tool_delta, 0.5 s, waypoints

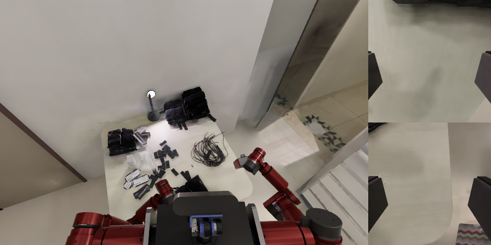R 337 1118 533, -7 97 22, 97 1 24, 71. L -129 1161 332, 0 100 0, 59 0 -81, 78. Camera 1232, -2 78 62, 100 3 0

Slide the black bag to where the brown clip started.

R484549487498494505506 L506512504500500504499
